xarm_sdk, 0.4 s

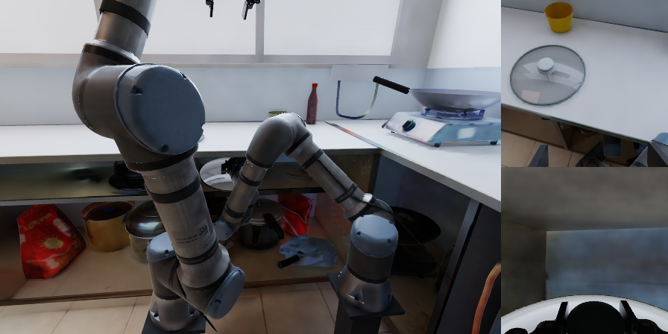R 630 103 523, 97 21 12, 21 -98 0, 50. L 208 110 1073, 62 17 -77, 26 -97 0, 88. Camera -554 122 935, 93 -9 -35, -10 -100 0
right.set_servo_cartesian([630.0, 102.7, 522.7, 1.1, -83.1, -169.1])
right.set_gripper_position(483)
left.set_servo_cartesian([208.4, 109.8, 1073.0, -179.8, -39.9, 14.8])
left.set_gripper_position(850)

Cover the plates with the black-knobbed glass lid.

right.set_servo_cartesian([661.8, 109.8, 521.5, 1.8, -84.6, -169.9])
right.set_gripper_position(95)
left.set_servo_cartesian([208.4, 109.8, 1072.9, -179.8, -39.9, 14.8])
